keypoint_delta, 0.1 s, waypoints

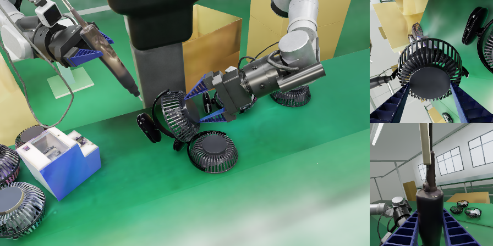R -189 295 561, 79 -29 -55, -50 23 -84, 37. L -7 503 590, -88 47 4, 45 86 -22, 74. Camera 700, -4 68 73, 100 6 0

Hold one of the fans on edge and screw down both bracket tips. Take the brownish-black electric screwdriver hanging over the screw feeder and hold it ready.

R501497500482506470519489532 L536468509500485511532566512
